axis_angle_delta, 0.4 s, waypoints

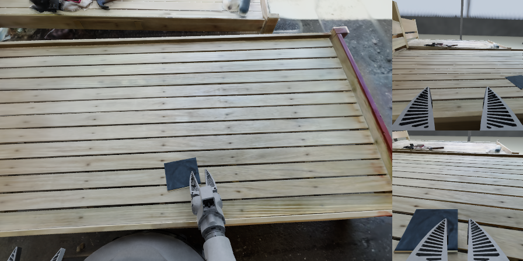R 574 -231 52, 77 14 -62, 18 -98 0, 45. L 341 244 161, 93 -3 -36, -3 -100 2, 119. Camera 477 -211 790, 36 -1 -93, -1 -100 1

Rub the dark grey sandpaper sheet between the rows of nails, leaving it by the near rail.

right position: 1.7 0.9 -3.4; rotation: 0.26 0.74 0.62 0.1; gripper: 4.6
